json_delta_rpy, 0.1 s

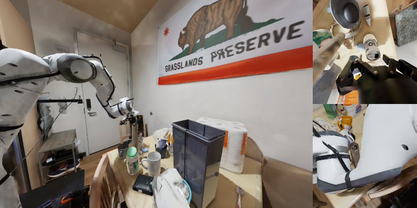R 607 264 161, 30 -17 -94, 49 87 0, 77. Camera 250 -452 530, 62 78 -12, 78 -62 0

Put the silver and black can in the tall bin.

{"arm": {"position": {"x": 0.5, "y": -0.1, "z": -3.9}, "grip": 0.89}}
